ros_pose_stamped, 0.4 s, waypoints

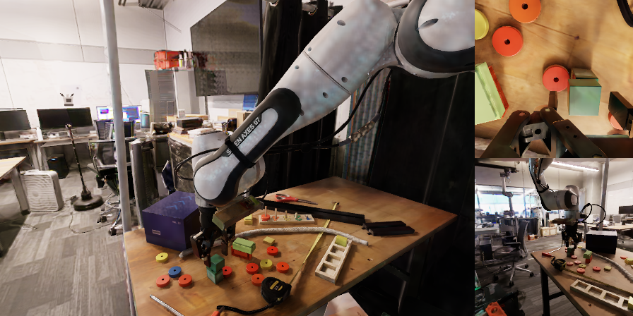R 581 148 65, -2 -1 -100, -5 100 -1, 54. Camera 132 481 487, 71 -66 -25, -69 -72 -3
pose: {position: {x: 0.5812, y: 0.1479, z: 0.0654}, orientation: {x: 0.027, y: -1.000, z: 0.004, w: 0.011}}
gripper: {position: 0.0536}

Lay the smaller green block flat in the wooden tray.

pose: {position: {x: 0.5821, y: 0.1494, z: 0.0618}, orientation: {x: 0.033, y: -0.999, z: -0.001, w: 0.000}}
gripper: {position: 0.0531}
